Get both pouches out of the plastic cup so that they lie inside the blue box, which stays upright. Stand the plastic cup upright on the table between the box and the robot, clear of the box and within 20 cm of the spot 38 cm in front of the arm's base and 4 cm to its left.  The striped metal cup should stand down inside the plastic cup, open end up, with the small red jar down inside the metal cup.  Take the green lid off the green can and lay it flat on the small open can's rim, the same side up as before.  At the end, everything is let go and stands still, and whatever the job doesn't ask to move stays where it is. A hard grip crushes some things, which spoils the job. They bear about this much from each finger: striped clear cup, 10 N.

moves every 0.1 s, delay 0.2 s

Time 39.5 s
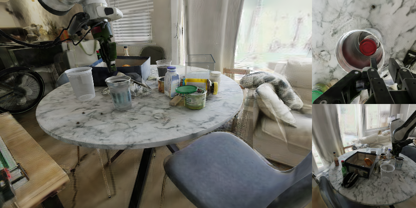C526 R458541399515597480441525577025e376410348

hold
R499500502
R499500502
R500507503
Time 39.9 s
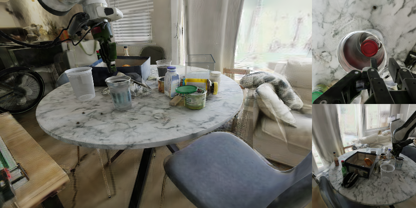C526 R458541399515597479442525577025e376410348

R501514503
R501520502
R503524500
R505525498
R506525497
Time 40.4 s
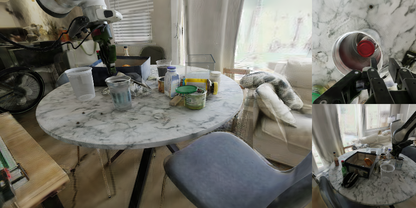C526 R458544400515597482442523578025e375410349

R506519497
R506514498
R505509499
R505507499
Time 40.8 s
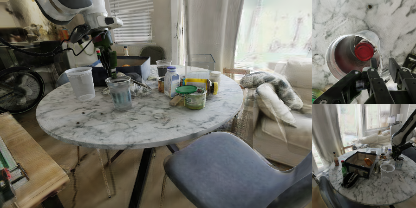C526 R458549399515597481442524578025e374412356

R504505500
R504505500
R504504500500500501481
R504502500500500500481
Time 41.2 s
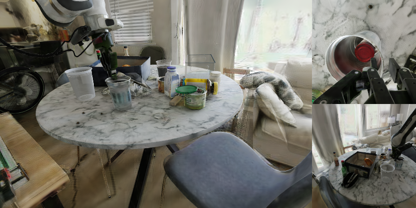C526 R458550399515597481442524577025e374412358

R504500501499500500484
R503498502499500500494
R503496500498500498500
R503494497495500497500
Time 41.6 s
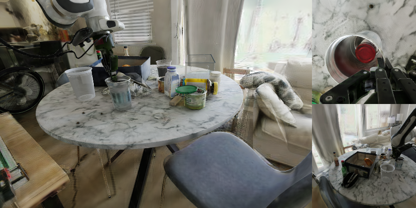C526 R459551399515597481441524577006e374413359

R502492495493500496500
R502490493492501494500
R501480492493501496500
R500471493496502498500
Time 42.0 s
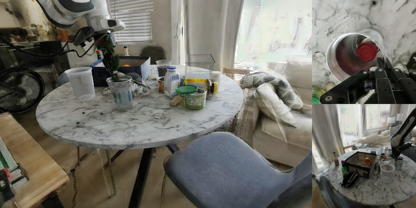C526 R460550399517596479441527576007e374413360

R495459496499502501500
R489451499503502503500
R474447506504502504500
R461446512506502505500
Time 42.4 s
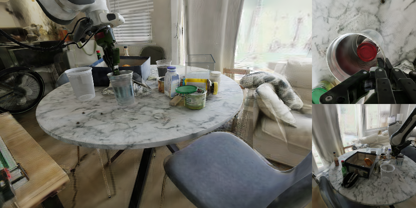C526 R462544399521594474442534574007e374412356

R451447517506502504500
R448447520505502503500
R449448519504502502500
R453448517
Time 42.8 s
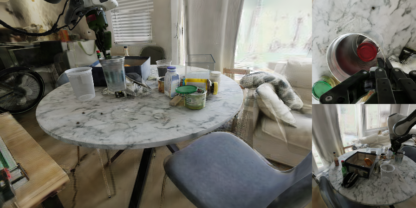C526 R453530404517596477441529575007e377409337

R457450515
R458452514501502500500
R459461513
R458470513
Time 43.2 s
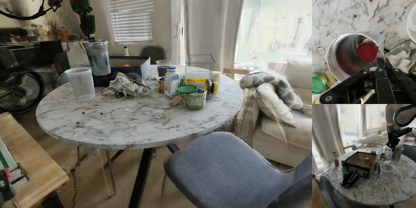C526 R438515413515597480440525576007e378409325

R463479510500503501500
R462489511500503501500
R460496513500503501500
R463500511499503501500
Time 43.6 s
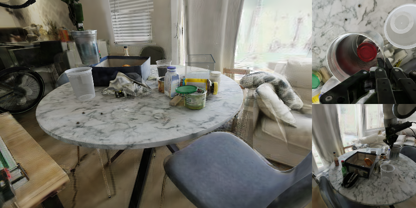C526 R427506419515597482439523576007e377409322

R466504509499503500500
R470507507498503500500
R474509505498503500500
R478509504498503500500
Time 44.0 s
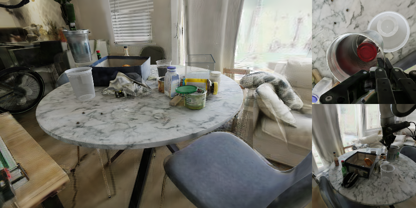C526 R417506425514598484439521576007e376409323

R482509503499503500500
R487507500499503500500
R489506500500503500500
R490505501500503500500
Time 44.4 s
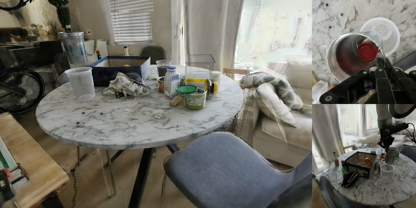C526 R411507427514597482439522576007e375408326

R489505502501503500500
R488505503501503499500
R488505503501503499500
R489506502
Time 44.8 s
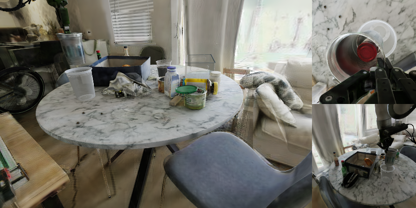C526 R409508428513597482439522576007e375408327

R492505501
R494505499
R496504498
R496503498
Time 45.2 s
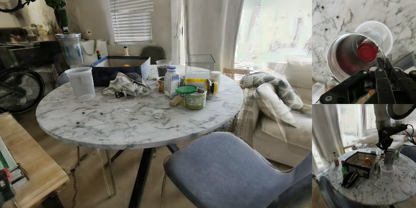C526 R407509429514597482439523576007e374408328

R496503498
R496503498
R496503498
R498503498
R500501498
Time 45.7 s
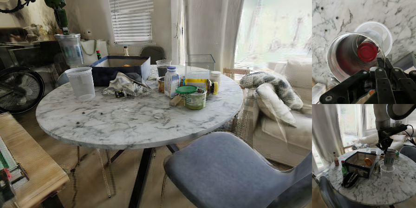C526 R406509429514597482441523577007e374408328

R501500497
R502499498
R501498498
R501498499
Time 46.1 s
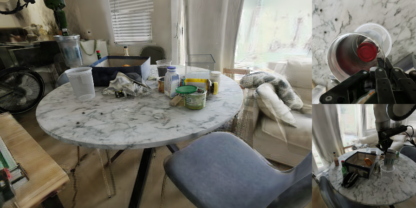C526 R406510429513597482442522578007e375408328

hold
hold
R502500499
hold
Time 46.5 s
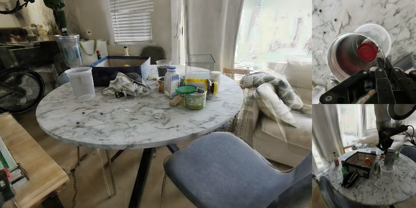C526 R405510429513598483441521578007e375408327

hold
hold
hold
hold
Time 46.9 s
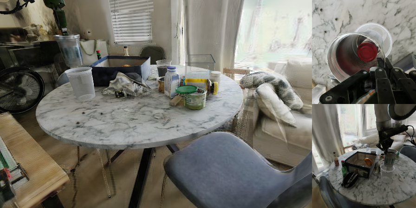C526 R406510428514598483441522578007e375408327

R502508502
R503516504
R503528505
R504537505
R503543504
R503545503
R502546503
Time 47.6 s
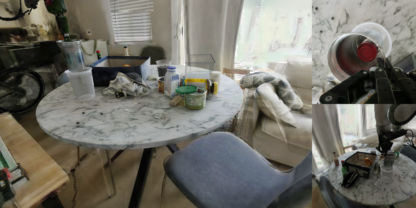C526 R406516429513598484441521578007e375408330

R502543502
R502533502
R501529502
R501525503
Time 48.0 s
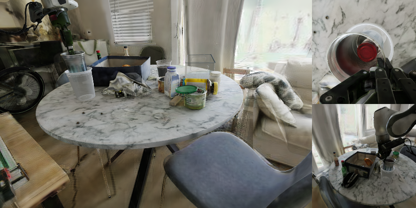C526 R407530429516597483441523577007e372408337

R501523503
R501521502
R501518502
R502516502
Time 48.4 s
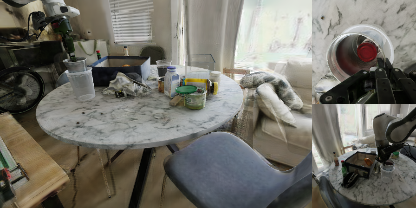C526 R406535429516597483441523578007e371408341

R502514501
R502514501
R502515501
R502514501499500503500
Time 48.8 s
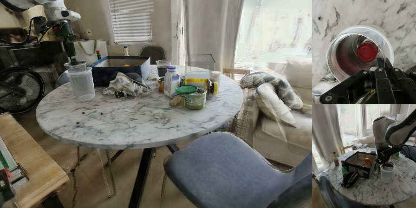C526 R406539430516597483442523578007e370408344

R502512501499500503500
R503509501
R503507501
R503505501
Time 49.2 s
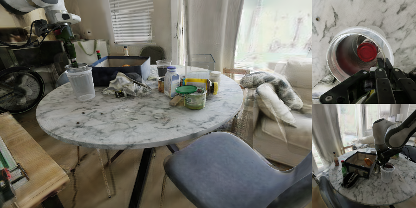C526 R406541430516597483442523578007e369409346

R502505501
R502504501
R503504501
R504502501
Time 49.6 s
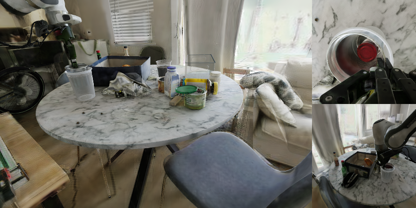C526 R406542430514597483441522578007e369409347

R504501502
R502499502
R501498503
R500498502
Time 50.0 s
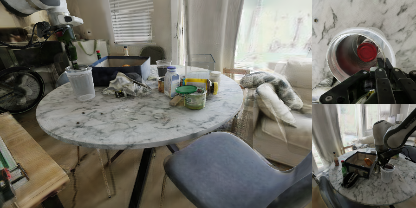C526 R407543429513598483441522578007e369409348

hold
hold
R498500499
R499500498
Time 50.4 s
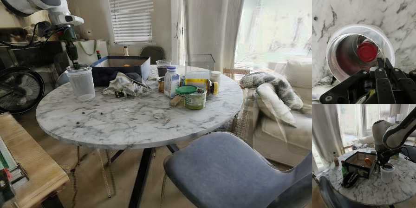C526 R407543430513598483441522578007e369409349

hold
R500500498
hold
hold
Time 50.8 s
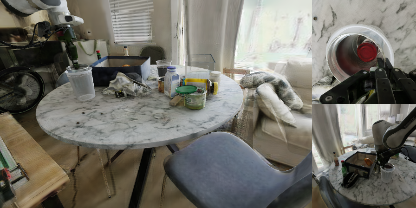C526 R407543430513598483441522578007e369409349

hold
R499500498499500500507
R499499498499500500507
R499499499499500500505
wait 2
